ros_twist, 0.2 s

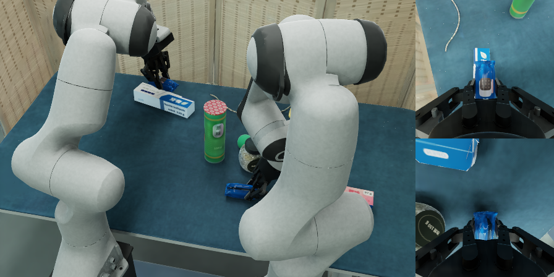R 313 -99 29, -6 42 -90, -99 -14 0, 36. L 638 281 115, -8 -33 -94, -97 23 1, 36. Camera -535 -204 1041, 70 19 -69, 27 -96 0

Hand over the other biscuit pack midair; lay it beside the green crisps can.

right_twist: {linear: {x: 0.000, y: 0.000, z: 0.000}, angular: {x: 0.00, y: 0.00, z: 0.00}}
right_gripper: {position: 0.036}
left_twist: {linear: {x: 0.010, y: 0.002, z: 0.003}, angular: {x: 0.01, y: -0.01, z: -0.01}}
left_gripper: {position: 0.036}
